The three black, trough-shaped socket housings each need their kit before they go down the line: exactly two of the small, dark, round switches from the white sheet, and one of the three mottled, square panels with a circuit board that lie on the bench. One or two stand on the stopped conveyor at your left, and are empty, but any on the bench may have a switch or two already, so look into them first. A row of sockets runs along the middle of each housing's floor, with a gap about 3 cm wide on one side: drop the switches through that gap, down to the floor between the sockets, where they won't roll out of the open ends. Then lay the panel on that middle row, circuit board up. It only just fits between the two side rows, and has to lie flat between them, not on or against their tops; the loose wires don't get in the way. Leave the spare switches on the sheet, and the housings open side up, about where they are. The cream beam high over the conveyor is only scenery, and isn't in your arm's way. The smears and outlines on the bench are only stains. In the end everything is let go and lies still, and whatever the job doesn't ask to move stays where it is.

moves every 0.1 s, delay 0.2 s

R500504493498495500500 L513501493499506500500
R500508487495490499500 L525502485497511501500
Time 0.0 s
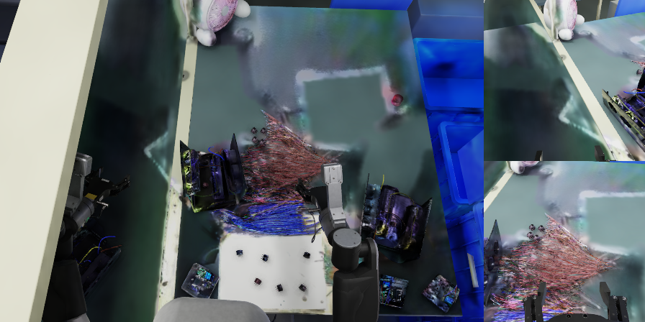C566 R555756349490557581599502511070e567750222 L419755354523557579595502470071e417747227

R505510483494488498500 L530504481496514502500
R504510483495488498500 L531505481496514502500
R505511483495488497500 L531506481496514502500
R504512483494488497500 L531506481497514502500
R505511483494488497500 L530506481497514503500
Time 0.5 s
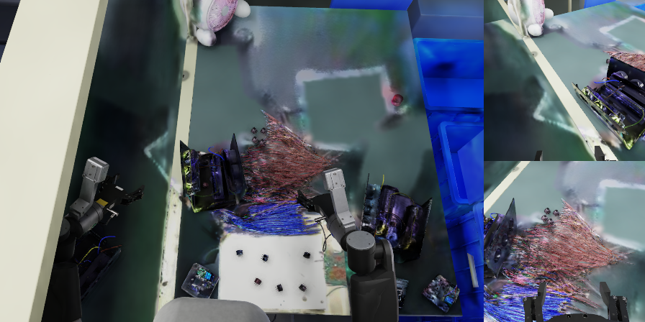C566 R555760342476563574596502529070e580746220 L432756347537561570588502452071e411744224

R504511483495488497500e538475495 L531507480496514503500
R504511483495488496500e538472496 L531507480497515503500
R505512482495487495500 L531508481497514503500
R502512482495487496473 L530509481497514503473
R503513482495487496473 L531508481497514503473
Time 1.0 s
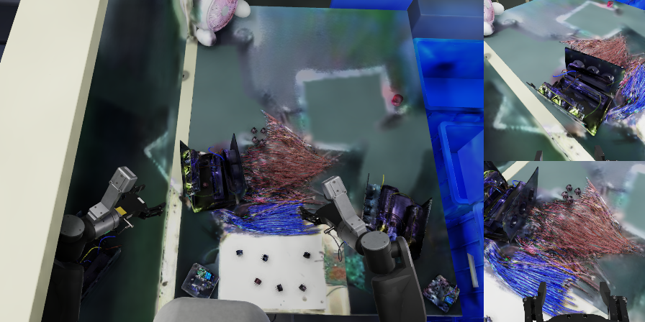C566 R556765334464571561587501549070e597735218 L447759337550567555573502432071e404740224

R502512482495487496483 L529508482498514503482
R503512482495488496500 L530508482498515503500
R503512482495488496500 L529510483498514503500
R503512482495487495500 L529511483498514504500
R503512483496487495500 L529512482498514504500e488491518
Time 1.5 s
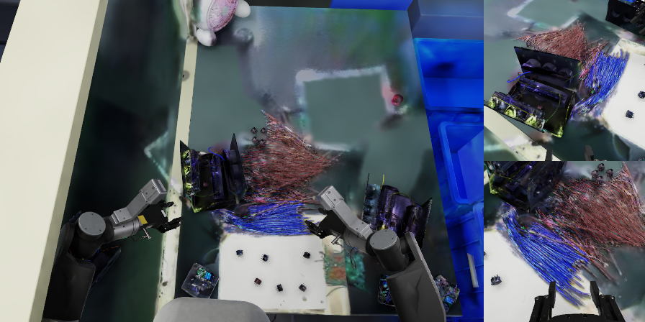C566 R556770325457577546574501568045e609723218 L463764328559571539554501416044e399737228

R502511483496487495500 L529511483498514504500e488490521
R502511482496488495500 L527513483498514504500
R503510483497488495500 L527514484499514504500
R503511483497487495500 L527516484499514504500
R502512482497487494500 L527516484499514503500
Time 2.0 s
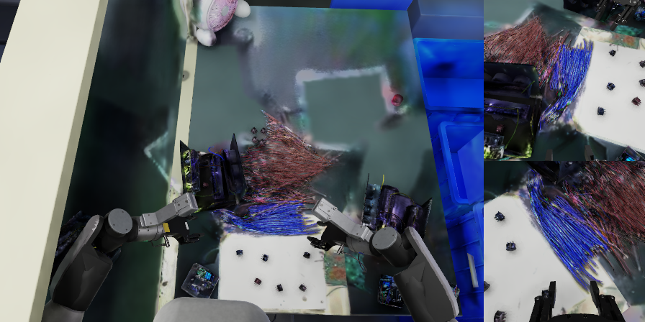C566 R557775317455584531557501582045e615714221 L477770319561576521532501405044e396734236

R501506490498492496500 L517509491499509502500e497494517
R501504492498493497500 L515509492499508502500e496493518
R501505491499492497500 L513512493500508503500
R501506491499492497500 L515512491500508503500
R501504494499496498500 L509506495500505501500
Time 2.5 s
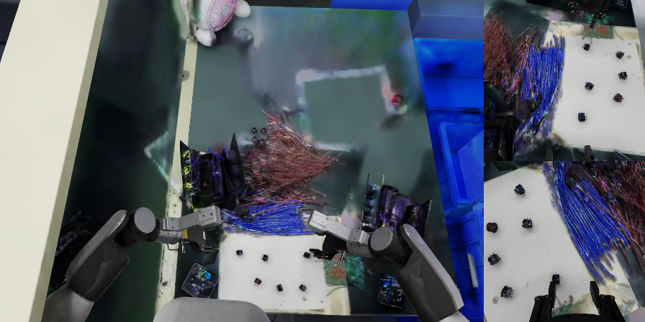C566 R558779310456588520542500591045e619708224 L488776313560579508513500401044e396733245

R501502496499497498500 L508505496500504501500
R501502495500496498500 L507507496500504501500e498495511
R500502495500496499500 L509507495500505501500e498494513
R500503495499496499500 L504507498500504502500
R500503495499497499500 L504505498500503501500
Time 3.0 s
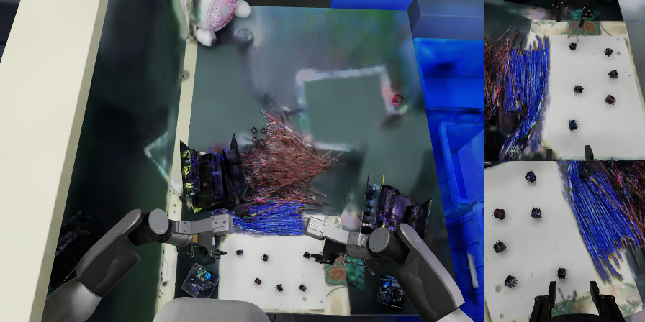C566 R558781307458590515534500594045e619706226 L493780310559580502504500400044e397733250

R500502497500497499500 L504504498500503501500
R500502497500497499500 L505504497
R500502496500497499500 L505504498500503501500
R500501498 L504503498e498495508
R500500498 L502501500e496494506
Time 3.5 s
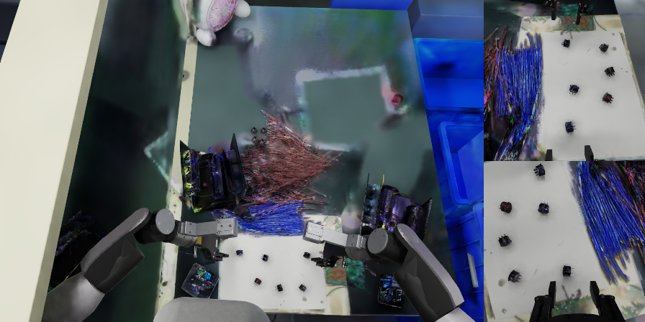C566 R558782305459590513530500596045e620705226 L495783309557582499499500400044e397732253

L498501501
hold
hold
hold
hold
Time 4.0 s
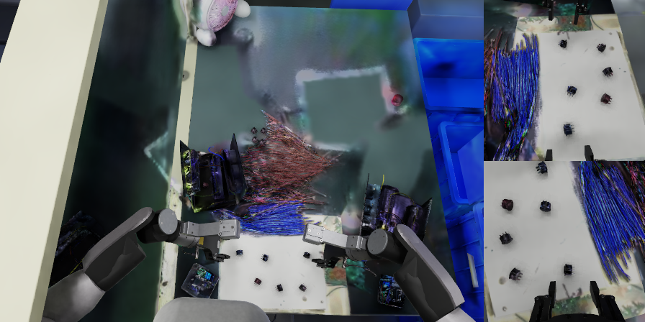C566 R559782305459591512529500596045e620705226 L495783308557582498497500400044e397731255

hold
R496512499 L508511499
R494521499 L515519498
R492523498 L518520495
R493518500 L514517495
R495512500 L509511496
R496510501 L508509497
R496509502 L508509499
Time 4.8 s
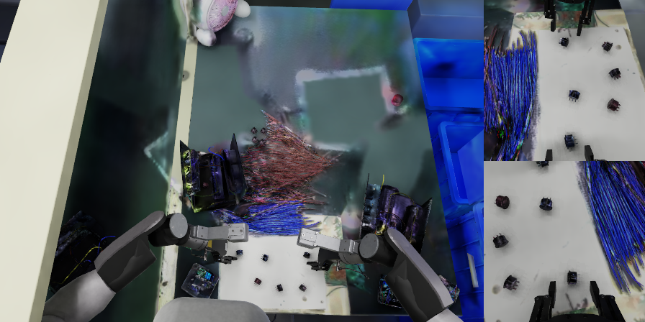C566 R556790304459591512528500596045e618710226 L501791308557582499498500400044e401735255

R495509502 L507509498
R496507502 L506507498
R497507502 L505506498
R497507502 L506506498
R497507502 L505507498
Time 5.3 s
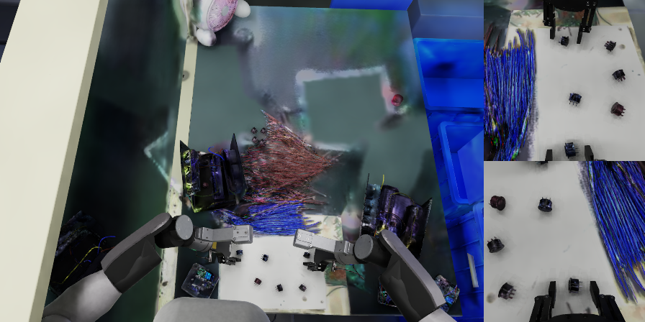C566 R554794305459591512528500596045e616713227 L503794308557582499498500400044e404736255

R497505501 L505506498
R498503501500500500460 L503503498500500499460
R499501501500500500460 L502501498500500499460
R500501501500500500469 L501500498500500500470
R500501500499500500487 L501499500500500500486
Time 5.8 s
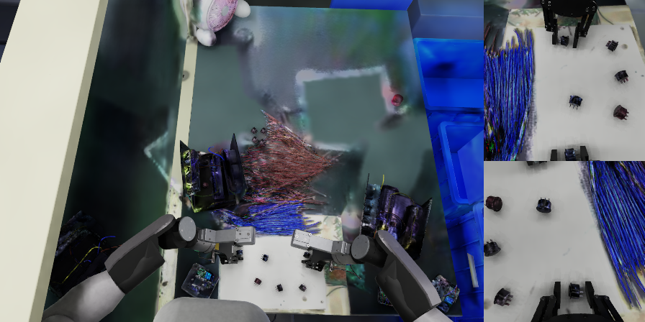C566 R553797305459590512528500596023e615715227 L505797308557582499498500400023e405737255

R500501500499500500487 L501500500500500500486
R500500500500500500487 L501500500500500500486
hold
hold
hold
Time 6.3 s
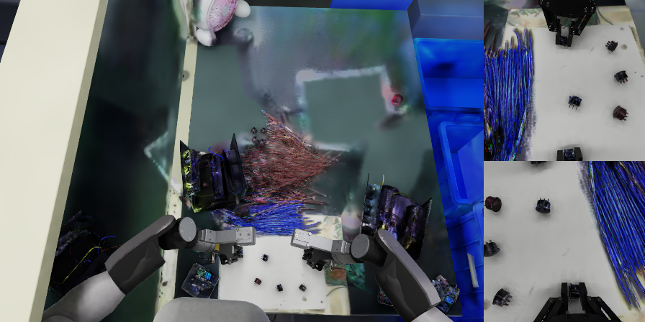C566 R553797305459590512528500596014e615715228 L505797308557582499498500400015e405737255

hold
R500486500 L500488499
R500472500 L500476499
R505464504500500499490 L498471507
R509465505 L495474513501499501490
R515469512501500498490 L491479520501498503490
R520472516501500497490 L490482524501498504490
R525476518500501497490 L488485527501497504490
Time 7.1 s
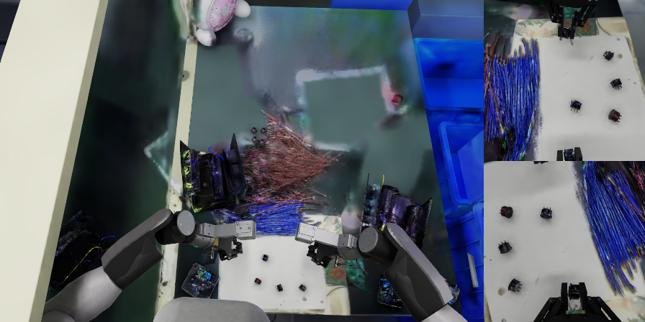C566 R555784306460591511528501596014e618709229 L504787310556583499498499400015e404735259

R527478520 L488487528501497504490
R529481521500501498490 L488488528501498504490e498483523
R530483521500501497490e505483512 L489488528501498505490e498481525
R530486520e505483512 L486489529501497506490
R532486520501500497490 L487489528500497505490
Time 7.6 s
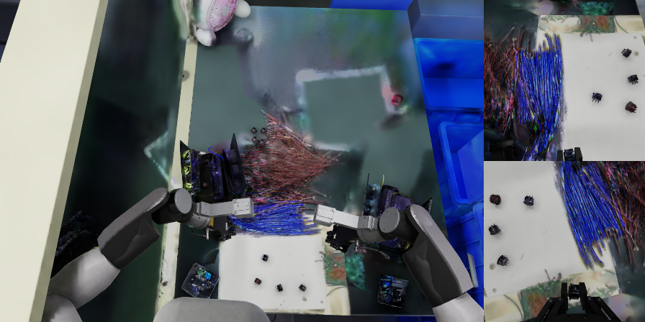C566 R567773314463592510529501596014e620704233 L499780321550586501502499400015e404730268

R532487519500501498490 L488490527500498504490
R531488519500501498490 L489490527500498504490
R531490518e501492511 L489491528501498504490e500477521
R531491518500501498490e501490512 L489491528501497504490e499474522
R536491517500501497490 L485491530501497506490
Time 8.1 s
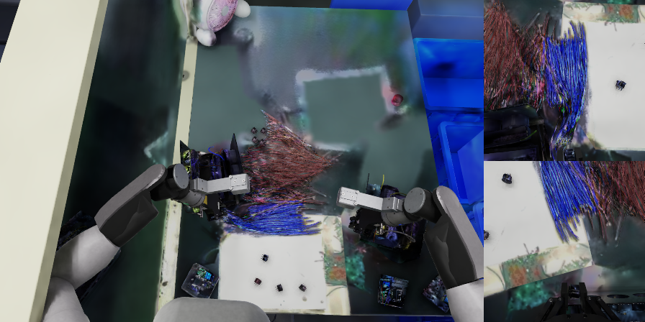C566 R582768322467594509529501596014e621700238 L493775334544590502507499400015e405722277

R534491517501501498490 L485491529500497505490
R533494516501501498490 L488491528500498504490
R533495514500501498490 L488492528500498505490e506477518
R535494513500501498490 L489492528500498505490e506474519
R537493513500501497490 L487491530501498505490
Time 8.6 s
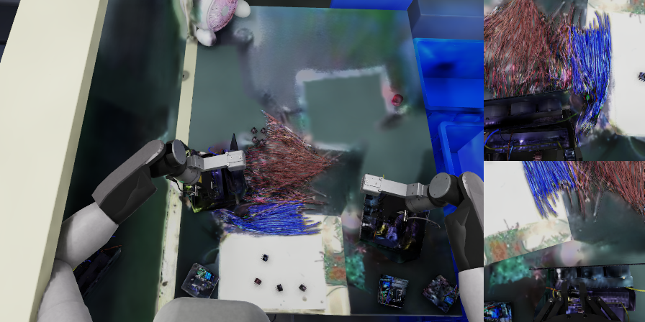C566 R599766329471595509530501595014e621697243 L487772347536593503511499401015e407713286

R523494509 L492494518501498503490
R519495509 L494495515500498502490
R519499507 L493497515499499503490e505482510
R522500506500501499490 L492496518500499503490e506479511
R513498505 L493496513501499503490
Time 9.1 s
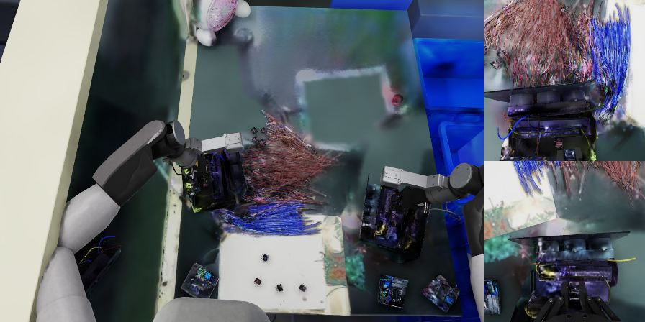C566 R612765333473596508531500595014e621691249 L482769357531595503514499401015e410705292

R509500504 L496497509
R509502503 L497498508500499501490
R509503502499500499490 L496499509e503487505
R507502503 L497499508e503486505
R505500503 L494498508501499503490
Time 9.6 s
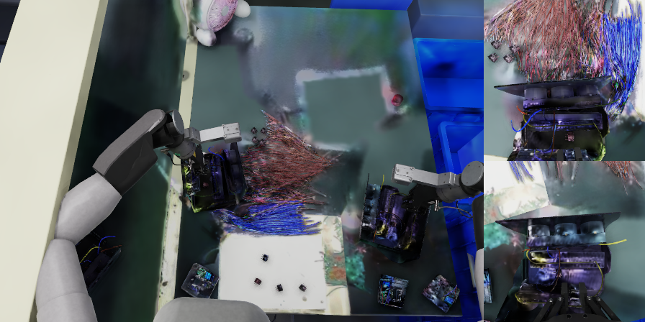C566 R619766335475596508532500595014e620690252 L480768362528596504516499401015e412699295

R506500502 L496498506
R506501502 L498499506
R505501502 L497499506
R503501502 L498499504e503489504
L499499502e501490503
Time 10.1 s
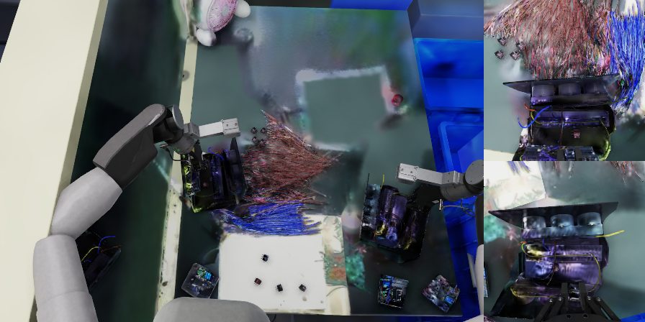C566 R623767336476597508532500595014e620689254 L478768366526596504517500401015e413696297

Re500495501 L497499503
Re501495500 L499500502
R501498501
hold
hold
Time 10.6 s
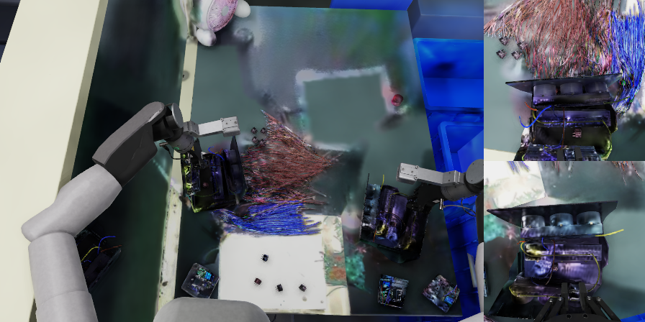C566 R623767336475597508531500595014e619688255 L478768366526596504517500401015e413693298

hold
hold
hold
R499515500 L498514503
R499527500 L497526506
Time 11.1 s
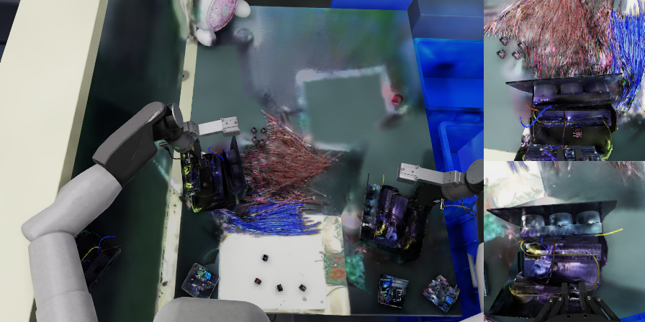C566 R623767336475597508531500595014e619688255 L478768366526596504517500401015e414694298

R498532496 L496531503
R498527497 L498526502
R499516498 L499516501
R499513498 L499513499
R499513499 L500513499
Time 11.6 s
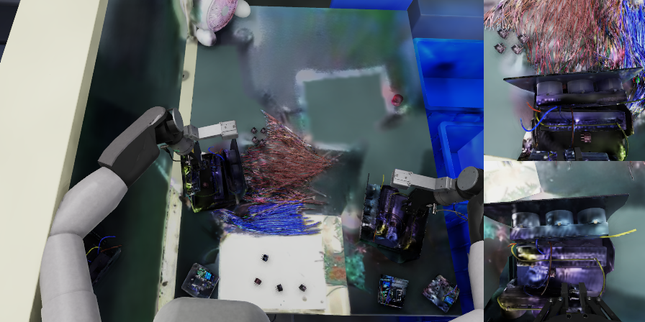C566 R623778336475597508531500595014e618691257 L477777369526596505517500401015e417697298

R499514498 L500514498
R500512499e499498504 L500512498e504500501
R500510499e499497504 L500510498e503498501
R501507500 L498507499
R500506501 L500506500
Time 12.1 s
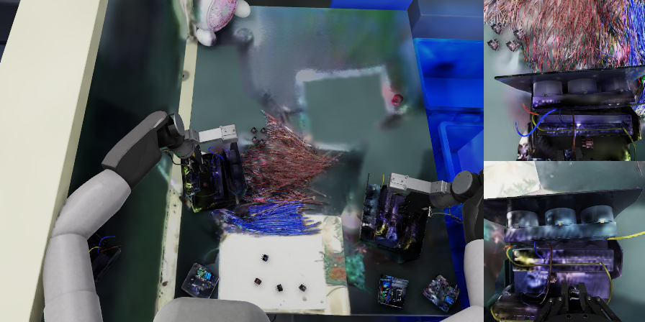C566 R623783336475596508532500595014e617692258 L477783369527596505517500401015e418699298

R499507500 L500507499
R499507499 L500507498
R499505499500500499514 L500505498499500501514
R500503499500500499511 L500503498499500501511
R501502498499500500509 L501502498499500500509
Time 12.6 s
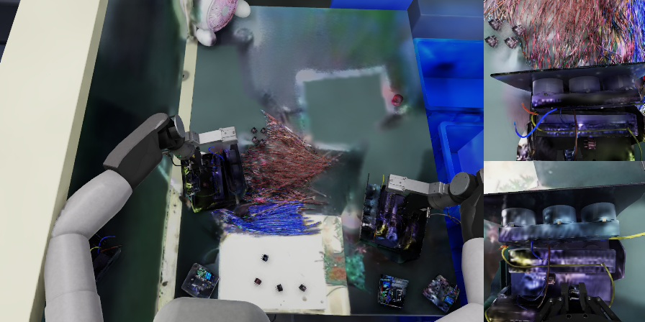C566 R623786336475597508531500595014e617692259 L477785369526596505517500401015e419700298

R501502498
R500502498
R499501498
hold
hold
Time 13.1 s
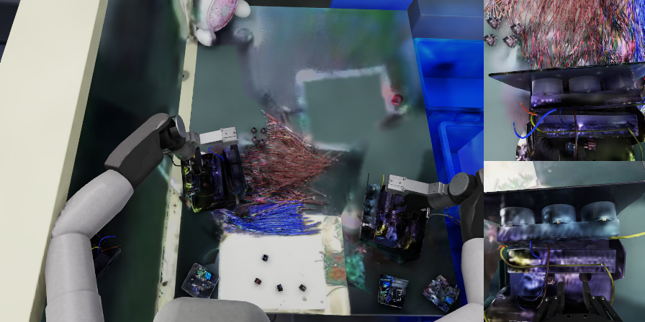C566 R623786336476597508531500595023e617692259 L477786369525597504517500401025e419699298

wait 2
R500486500 L500485500
R500471500 L500471500
R503462499502501500500 L505466495502503499500
R506462495503503501500 L510471487502507497500
R511470484502504502500 L514479478501511496500
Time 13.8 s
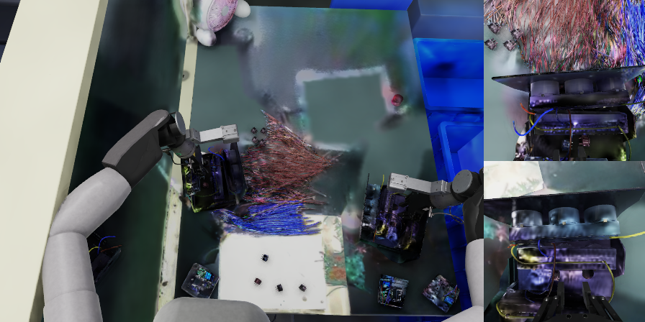C566 R622780335475597507532501595023e618690257 L478780368526597503516499401025e418697298

R514476478502504502500 L515483476501512496500
R516484472502504502500 L517487473500513496500
R517488471502504502500 L518489472500513496500
R518493469501504502500 L518492472500512496500
R518496468501505502500 L518493472500512495500
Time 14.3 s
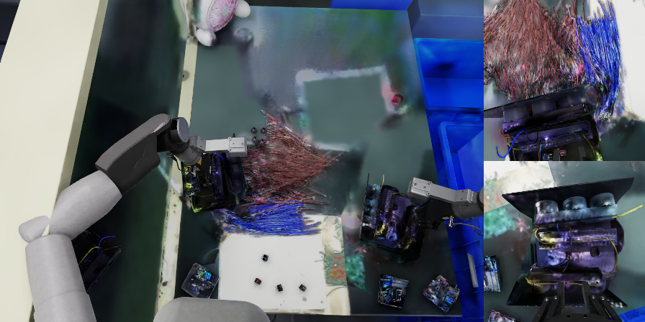C566 R628768325472596511538500593023e623685244 L486771356533594498496499400025e411694296

R518500467501505502537 L518496471500513495519
R518502466501504502537 L518498470499513496519e497494500
R518503467501504502525 L518500470499513496512e500494501
R518504467502504501507 L517501473500513497500
R518506466501504501500 L518503471499513496500
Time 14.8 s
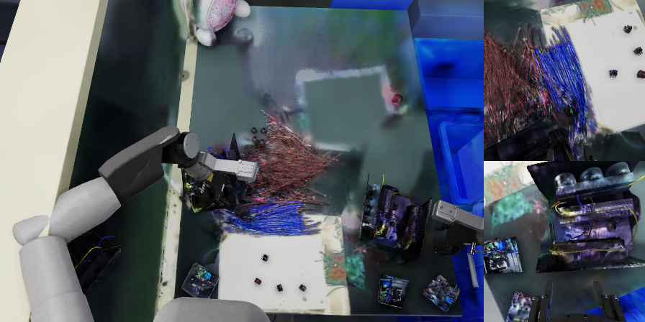C566 R636767309469594515544501590056e624681231 L496769341540591489474499403042e409694295

R517506466501505502500 L519505469498513496500
R518507467501505502500 L518508469498512497500
R519508466501505501500 L519510470498513497500
R519509467501505501500 L518512470497513496500
R518510467501504502500 L517515471497513497500e514503505
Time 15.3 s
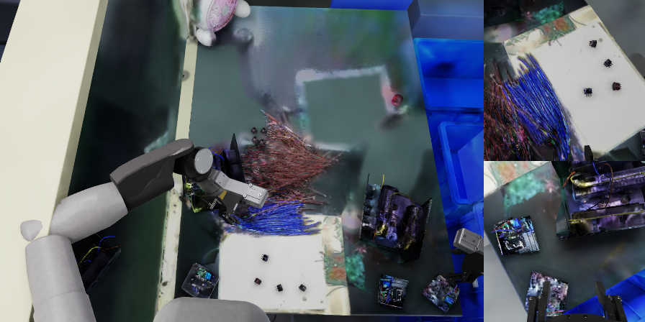C566 R645770293467592520551500586060e624677221 L506770327542588478453500412043e412695296

R512507479 L509511483498507499500e509497505
R511507482500503500500 L507510488499506499500
R510506483501503501500 L508511489500507498500
R511507479500503501500e500494502 L510513485499508498500
R507504488e500494503 L505509490499505499500
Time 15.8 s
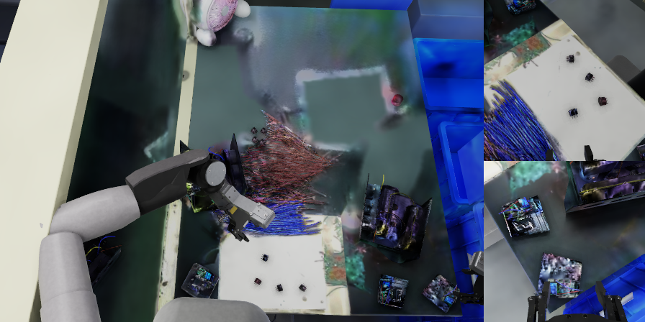C566 R651774282465591523556500583060e623675218 L513775316542585467439500421043e417696298

R506506489 L503508493499504500500e508497503
R505505492501501500500 L503508494499504500500e509495504
R505505491 L503508495500504500500
R504504492 L502507497500503499500
R504503494501501500500 L502506497
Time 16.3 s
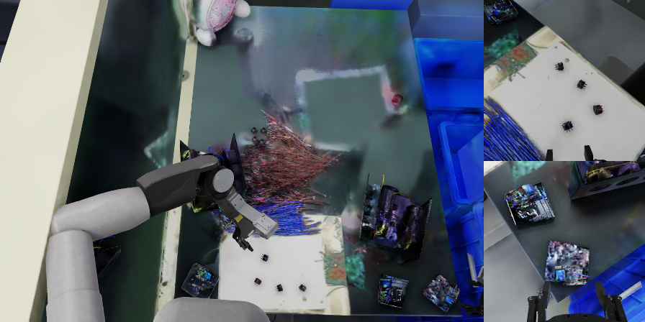C566 R654776276465590525558500581060e623674219 L516780311540583461431500427043e421698300

R504503495 L502506496499502500500
R503504495500501500500 L503506496e508496503
R503504496 L502506496500503500500e508495503
R502503497 L500504499
R501501499 L500502501
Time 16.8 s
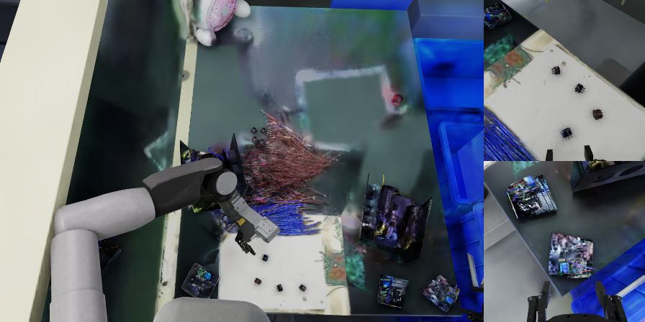C566 R656778272465590526559500580060e623674220 L518782309540582459429500430043e424698300

hold
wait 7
R496512504501499501500 L504511496
R492521507500498501500 L508519492
R490525506 L508522488
R493520505499498500500 L506518490
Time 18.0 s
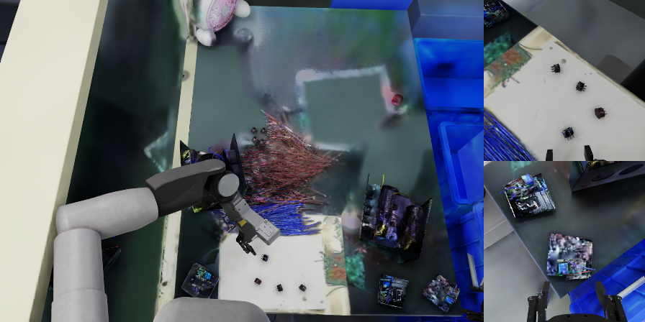C566 R656781273465590527559499581060e624676221 L519785309539583460428501431043e426698301

R495513502 L504512493
R496510501 L504510494
R497510501 L504509494
R496510501 L503509494
R497508501 L503507495
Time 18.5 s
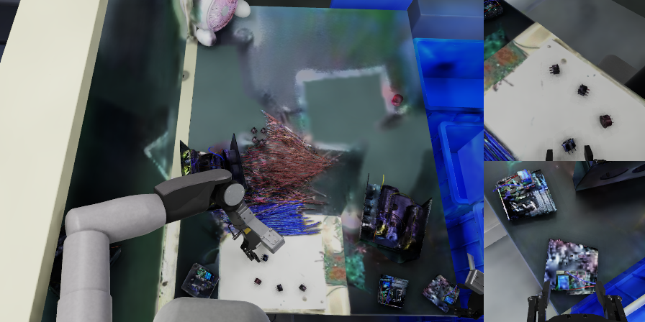C566 R653789276464590525557500582060e624679226 L522792305539582459428500431043e429702300

R497507501 L503507495
R498507501 L503507495
R498507500 L502507495
R498506500 L502506496
R499504499500500500460 L501504497499500500460
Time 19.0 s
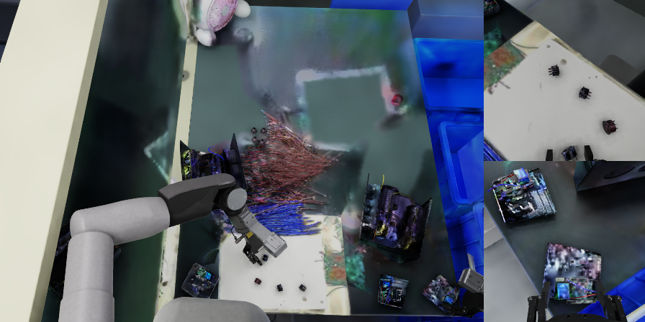C566 R651792277464590525557500582060e624680228 L523795304539582459428500431043e431704300

R500502499500500500460 L500502498499500500460
R500501499500500500460 L500501498499500500470
R500501499499500500460 L500500497499500500480
R500501499499500500460 L500500497499500500480
R500501499499500500460 L500500498500500500480
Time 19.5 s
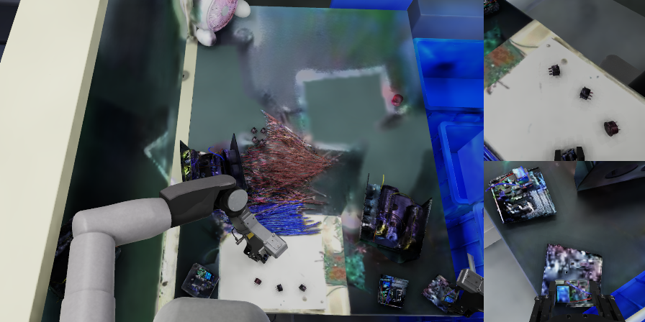C566 R651793277464590525557499582044e624681229 L524796303539582459428500431021e431705300

hold
hold
hold
hold
hold
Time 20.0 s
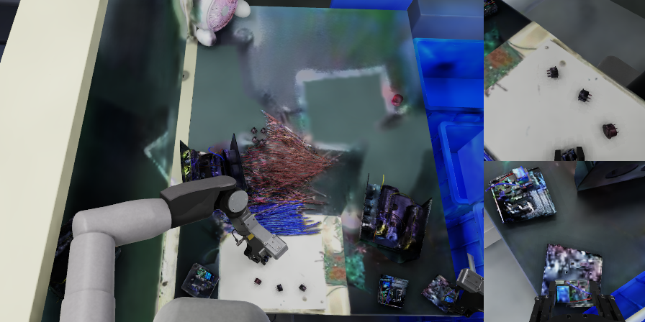C566 R651793277464590525557500582044e624681228 L524796303539582459427500431021e431704300

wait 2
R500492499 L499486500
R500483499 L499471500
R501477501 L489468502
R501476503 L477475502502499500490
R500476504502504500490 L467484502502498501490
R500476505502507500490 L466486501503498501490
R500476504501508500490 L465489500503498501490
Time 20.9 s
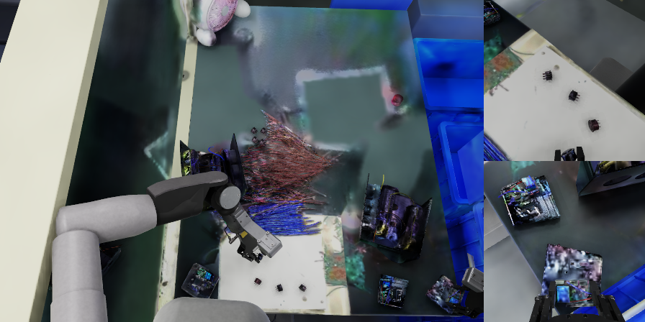C566 R650786276464590524558501582044e624677223 L518786302539583460428500430021e422699299

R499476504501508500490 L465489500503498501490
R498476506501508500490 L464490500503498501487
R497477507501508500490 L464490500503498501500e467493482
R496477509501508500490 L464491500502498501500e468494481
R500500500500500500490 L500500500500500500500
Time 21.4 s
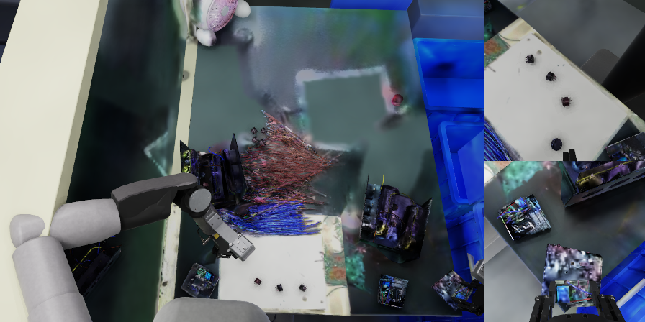C566 R650775278468590529569501573044e622671214 L500781302539585465431503428000e406693294

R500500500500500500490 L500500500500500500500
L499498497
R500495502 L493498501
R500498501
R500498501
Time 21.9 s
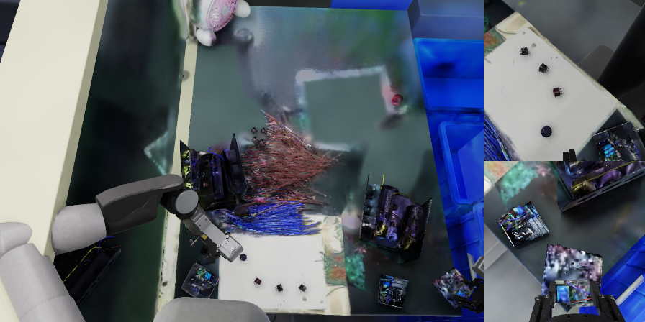C566 R649773278469590530572501569044e621670211 L495780302539586467432503427000e401692290

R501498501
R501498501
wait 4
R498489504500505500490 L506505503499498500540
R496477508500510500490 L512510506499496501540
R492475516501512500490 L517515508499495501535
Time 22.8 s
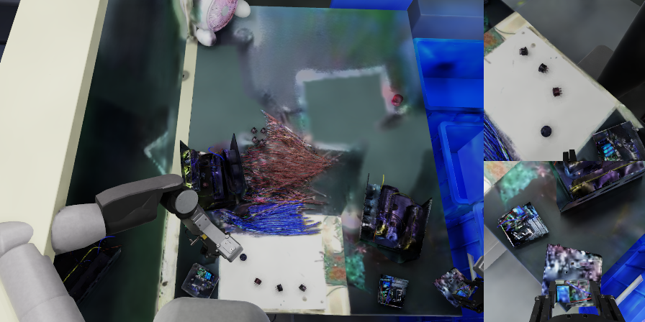C566 R649772278470591530573501568044e621669211 L495780302539586467432503427004e401692291

R488479521502512500490 L519516507499495501515
R484485525502512500490 L518517505499495501500
R484489526501512500490 L516517503499496500500
R482492527501511500490 L513517499
R482493528501511500490 L510516496
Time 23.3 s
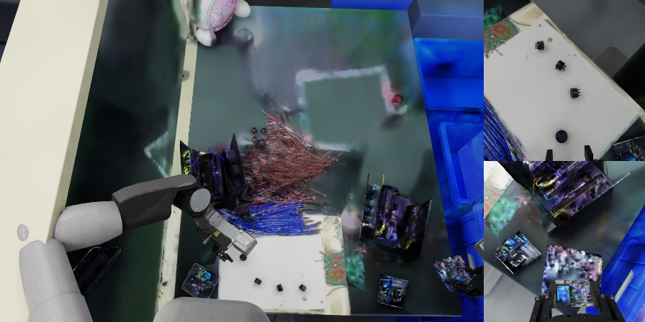C566 R645762287478590537587501550044e618665205 L502787306540586469438500422043e408696294

R482495527501511500490 L508514495
R482496528501511500490 L506514495
R481498529501511501490 L505512495
R481498529501511501490 L504510495
R481499529501510500490 L503507497
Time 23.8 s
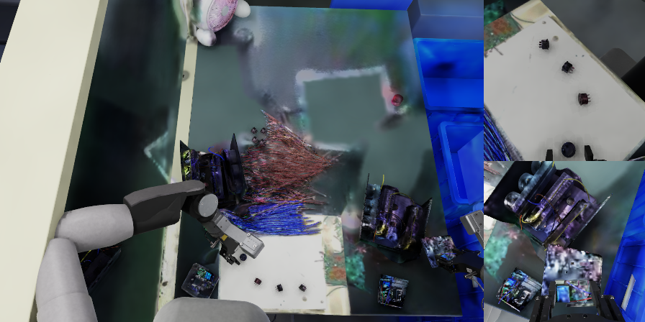C566 R637760300487590541596500529044e618667205 L506793304541586469439500421043e412701295

R481500529501510500490 L502505498
R480501529501511500490 L501503499
R481501528500511500490 L501502499
R480502528500510501490 L501502500500499500460
R481502529501511500490 L501501499500499500460
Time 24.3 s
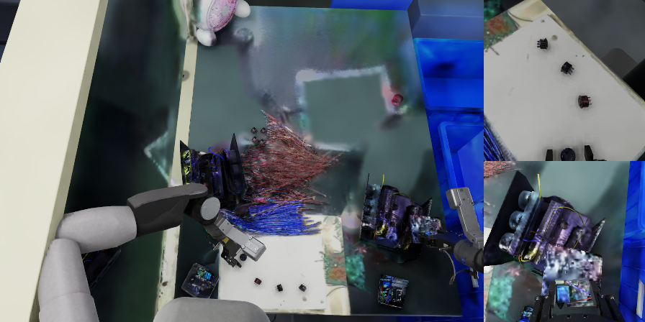C566 R629760313497590544600500507044e621672210 L507796303541586469439500421043e413702295

R487502517500506500490 L500501499500500500469
R487503515500504501490 L500500500500500500478
R490503516500507500490 L500500500500500500478
R488503518500506500490 L500500500500500500478
R491502511501503500490
